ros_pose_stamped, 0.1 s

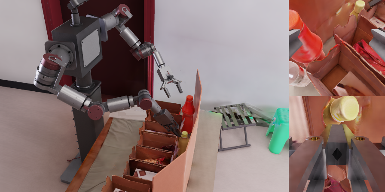R 635 -138 194, 55 21 -81, 83 -4 55, 0. L 549 94 302, 60 -47 -65, -61 -79 1, 82. Camera 903 -1478 1393, -28 78 -56, 94 34 0
right_pose: {position: {x: 0.6346, y: -0.1383, z: 0.1940}, orientation: {x: 0.666, y: 0.679, z: 0.280, w: 0.128}}
right_gripper: {position: 0.0000}
left_pose: {position: {x: 0.5495, y: 0.0940, z: 0.3019}, orientation: {x: 0.858, y: -0.293, z: 0.397, w: 0.140}}
left_gripper: {position: 0.0823}

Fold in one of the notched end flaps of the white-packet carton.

right_pose: {position: {x: 0.6236, y: -0.1337, z: 0.1866}, orientation: {x: 0.662, y: 0.685, z: 0.268, w: 0.145}}
left_pose: {position: {x: 0.5494, y: 0.0940, z: 0.3018}, orientation: {x: 0.858, y: -0.294, z: 0.397, w: 0.139}}
